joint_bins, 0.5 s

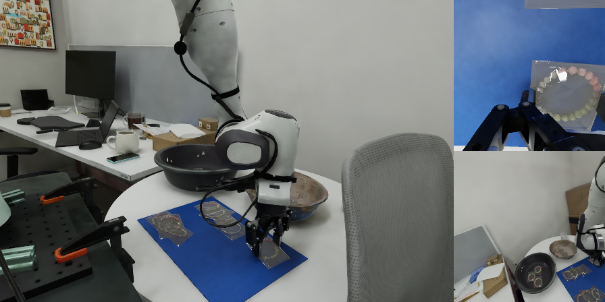R joints -3 57 -11 -109 32 164 54, 543 -169 14, 1 0 -100, 100 -5 1, 65. Camera 82 -538 447, 62 73 -30, 77 -63 5

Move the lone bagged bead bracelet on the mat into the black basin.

129 130 129 128 129 131 129 255
